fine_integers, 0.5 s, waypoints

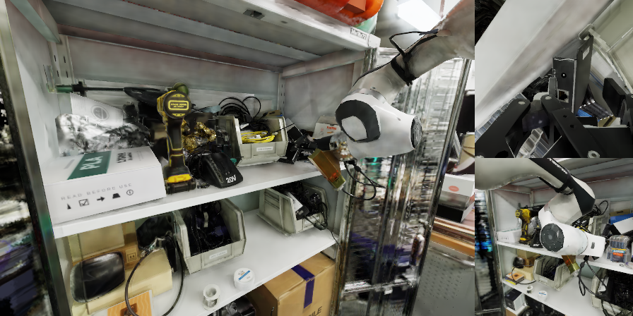R 771 -127 363, 96 0 -29, 21 68 71, 50. Camera 265 396 490, 86 -46 -21, -47 -88 1
77111,-12736,36261,7656,17440,5709,4976

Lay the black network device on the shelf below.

81579,-13087,35061,7937,17486,6020,4993
